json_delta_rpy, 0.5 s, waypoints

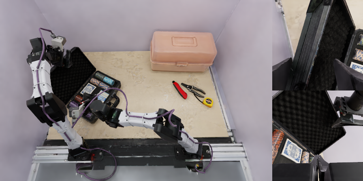R 276 289 216, 58 81 -12, 46 -20 87, 0. L 505 442 222, 72 -12 -69, -25 -96 -9, 77. Camera -83 7 925, 47 0 -88, -1 -100 -1

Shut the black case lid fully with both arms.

{"right": {"position": {"x": -4.2, "y": 2.0, "z": 5.0}, "rotation": {"roll": -0.5, "pitch": -1.5, "yaw": 0.9}}, "left": {"position": {"x": -11.4, "y": -12.2, "z": 0.4}, "rotation": {"roll": -1.9, "pitch": 1.7, "yaw": -0.2}, "grip": 0.84}}
